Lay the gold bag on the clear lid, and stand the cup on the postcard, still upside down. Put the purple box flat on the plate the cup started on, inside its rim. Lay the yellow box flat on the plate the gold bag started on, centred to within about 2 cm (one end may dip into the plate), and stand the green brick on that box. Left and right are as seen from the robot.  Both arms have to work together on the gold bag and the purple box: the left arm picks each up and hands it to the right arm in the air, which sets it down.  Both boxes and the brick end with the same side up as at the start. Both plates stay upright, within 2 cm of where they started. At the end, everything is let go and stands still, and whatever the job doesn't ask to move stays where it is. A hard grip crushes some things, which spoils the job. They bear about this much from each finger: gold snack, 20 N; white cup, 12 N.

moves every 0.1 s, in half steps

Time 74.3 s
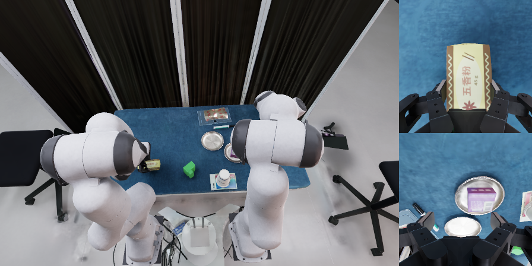C556 R570743406456589510478500402082e548615318 L429766374525597504510501401057e435613310

L565468521
L567470523
L569472525
L581470532496498502490
L567474525
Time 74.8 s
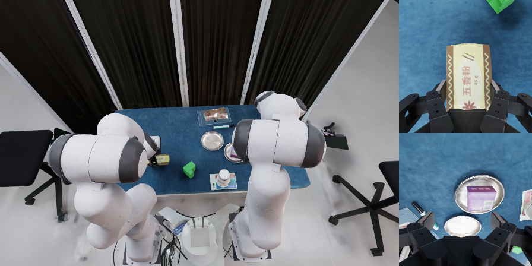C556 R569743406455589510478500402082e549614318 L440763380525597504510501401057e439613308

L571476525
L571480525
L579482530496500502490
L565488525
L571492527
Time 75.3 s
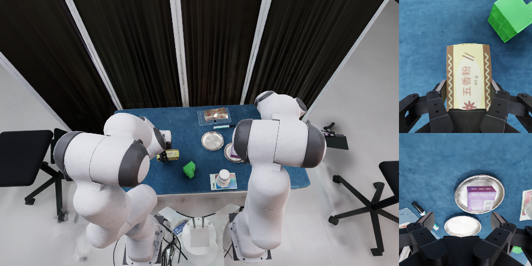C556 R569743406455589510478500402082e549614318 L455759386525597504509502400057e441613308

L573496531496500502490
L584500538
L571500533
L574502536
L578502536496500500490
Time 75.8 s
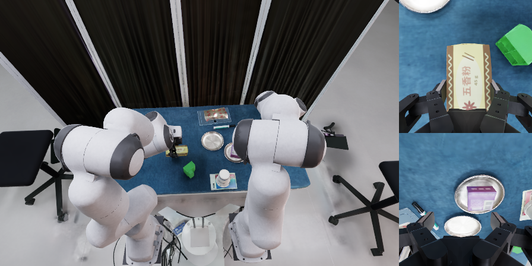C556 R569743406455589510478500402082e549614318 L467758392524597503507501400057e437614314

L586502540
L573502533
L572504535
L572508537
L580508542498498502490
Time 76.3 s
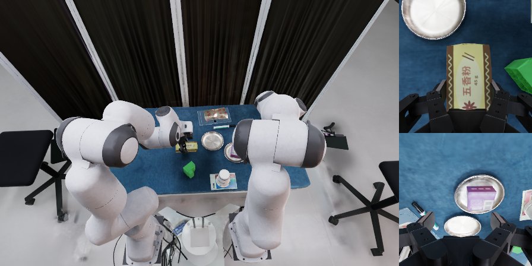C556 R569743406455589510478500402082e549614318 L481758399525597502506500400057e432617323

L566508535
L570512537
L572514539
L578518544498498502490
L564516535
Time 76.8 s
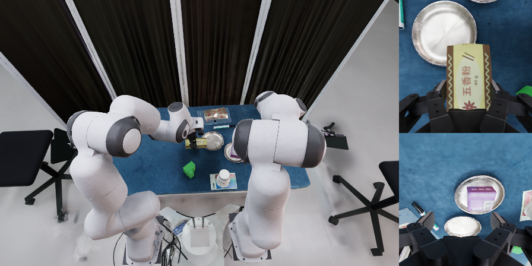C556 R569743406455589510478500403082e549614318 L495758405525597502505500400057e433621332

L566520535
L568522539498500504490
L576524544
L562520535
L560526535
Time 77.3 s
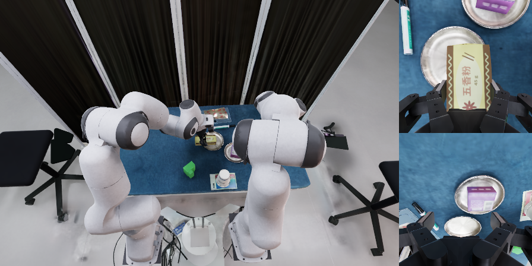C556 R569743406455589510478500403082e549614318 L508760411527596502504501400057e436627341

L551528532498500506490
L545530532498500508490
L541528530498500508490
L529522521498498508490
L519524517498498508490
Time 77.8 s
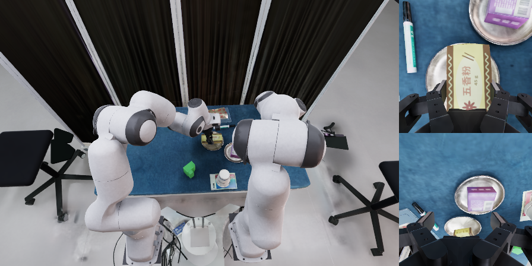C556 R569743406456589510478500403082e549614318 L517764416528596502503501400057e440632347

L509526512498498508490
L504528510498498508490
L504528508498498508490
L504526508498498508490
L504522506500498508490
